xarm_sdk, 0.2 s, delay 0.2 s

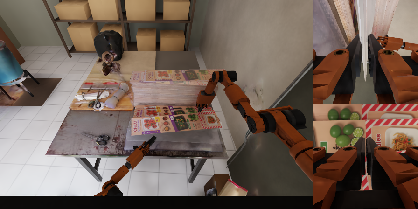R 703 -284 107, 20 -1 -98, -3 -100 0, 1. L 492 20 92, 77 -64 -1, 0 -1 100, 7. Base. Camera 57 2 862, 68 0 -74, 0 -100 0
right.set_servo_cartesian([703.1, -284.2, 107.1, 179.8, -11.4, -1.8])
right.set_gripper_position(13)
left.set_servo_cartesian([491.8, 19.6, 92.4, 90.5, -0.5, 50.1])
left.set_gripper_position(84)
base.move(0.0, 0.0, 0.0)

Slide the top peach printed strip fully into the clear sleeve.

right.set_servo_cartesian([697.9, -283.4, 92.8, 179.8, -11.2, -1.9])
right.set_gripper_position(20)
left.set_servo_cartesian([490.5, 19.7, 88.8, 90.5, -0.3, 50.7])
left.set_gripper_position(0)
